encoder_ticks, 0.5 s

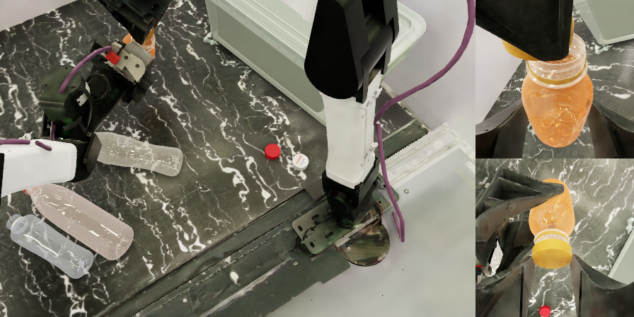R joints 21 105 106 -59 -5 -11, 400 -138 211, 47 27 -84, 55 -83 3, 39. L joints -42 127 70 58 17 31, 431 -119 125, 52 -85 1, -73 -45 -52, 57. Camera -116 -3 705, 40 -25 -88, -53 -85 0
2292,3244,3259,1379,1988,1924,39,1572,3488,2843,2703,2247,2399,57

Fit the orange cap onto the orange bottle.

2292,3254,3237,1392,1987,1925,32,1571,3489,2844,2698,2244,2399,47
